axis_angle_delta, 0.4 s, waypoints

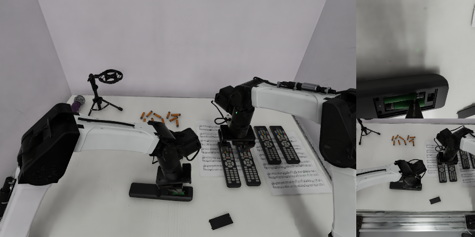R 336 -184 93, 4 -1 -100, -4 100 -1, 62. L 213 -3 35, -1 -22 -98, -4 -98 22, 0. Camera -176 7 670, 76 0 -65, 1 -100 2

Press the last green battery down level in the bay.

right position: 0.0 0.0 0.0; gripper: 6.2
left position: -0.2 0.0 -0.7; rotation: 0.64 0.50 -0.58 0.8
